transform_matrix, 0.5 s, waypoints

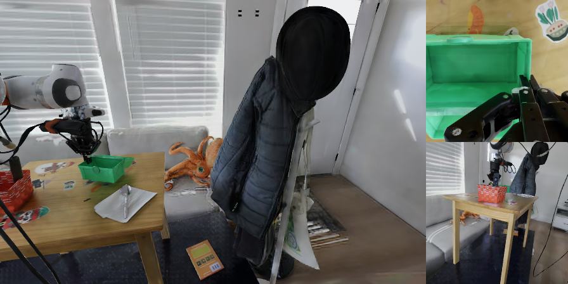R 696 86 77, -4 1 -100, 10 100 0, 3. Camera 0 -419 463, 92 2 -39, 3 -100 1
matrix: -0.995 0.097 -0.035 0.696 0.097 0.995 0.005 0.086 0.035 0.002 -0.999 0.077; gripper: 0.003

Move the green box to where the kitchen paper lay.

matrix: -0.840 0.543 -0.003 0.706 0.543 0.840 -0.004 0.102 0.001 -0.005 -1.000 0.091; gripper: 0.000
